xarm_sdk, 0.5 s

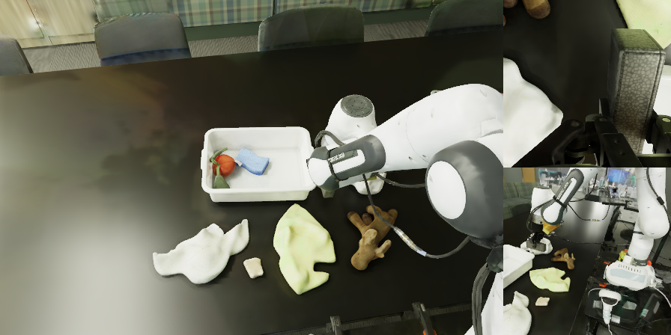R 602 84 172, 20 1 -98, -2 100 0, 30. Camera -43 373 1073, 61 -7 -79, -11 -99 0
arm.set_servo_cartesian([601.5, 83.8, 171.6, 179.8, 11.5, -179.0])
arm.set_gripper_position(286)

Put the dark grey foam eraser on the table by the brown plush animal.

arm.set_servo_cartesian([579.8, 43.2, 128.1, 180.0, 11.9, -176.5])
arm.set_gripper_position(0)
